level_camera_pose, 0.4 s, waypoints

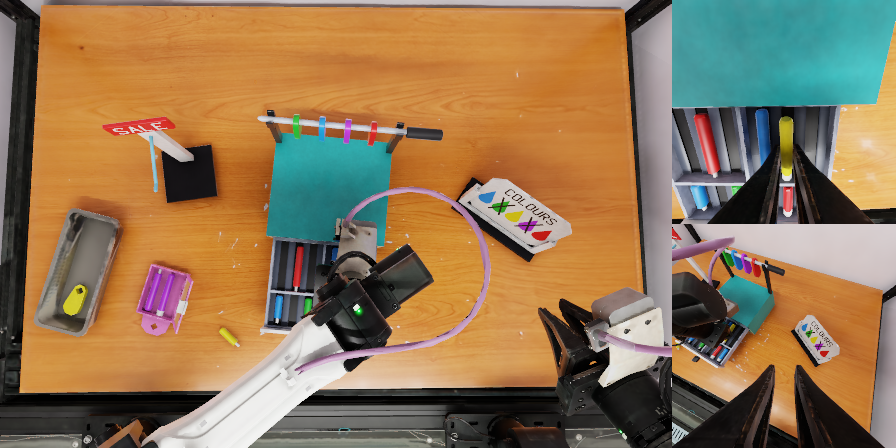R 258 474 -64, -25 72 65, 94 0 35, 18. L 30 684 -28, -1 98 19, 100 2 -9, 10. Camera 755, 2 100 8, 100 -2 0
R565618234475572565594500535018 L508671243499598519600502491010

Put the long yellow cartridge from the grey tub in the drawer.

R564618234476572566594500534018 L508670242502598519600500491025
